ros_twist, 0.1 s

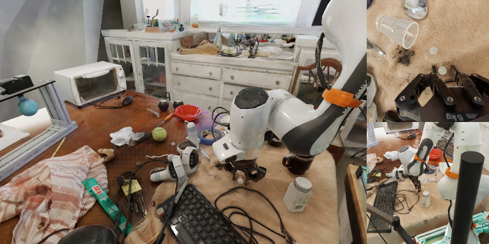R 451 60 13, 1 -25 -97, -100 -1 0, 38. Camera 380 533 506, 46 -72 -52, -85 -53 -1

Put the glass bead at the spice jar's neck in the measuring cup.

twist: {linear: {x: 0.000, y: 0.000, z: 0.000}, angular: {x: 0.00, y: 0.00, z: 0.00}}
gripper: {position: 0.034}
